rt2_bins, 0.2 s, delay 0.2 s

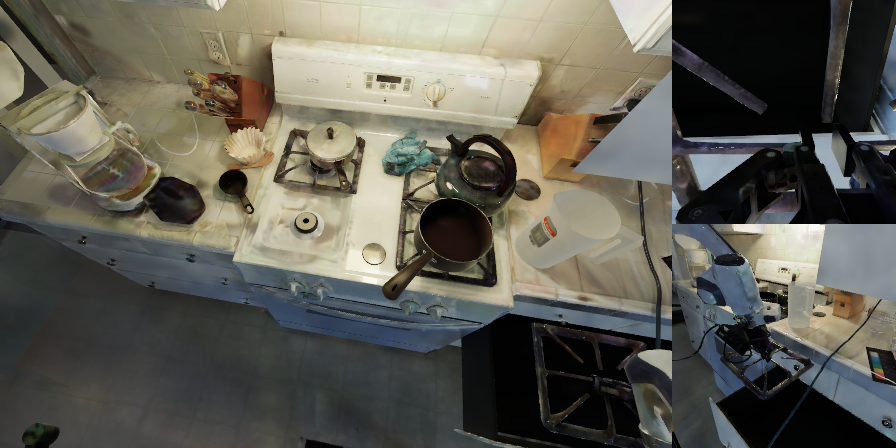R 444 -392 4, 30 0 -95, 2 100 1, 21. Camera 331 209 804, 46 8 -89, 17 -99 0

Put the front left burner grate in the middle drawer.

0 129 128 107 128 127 127 77
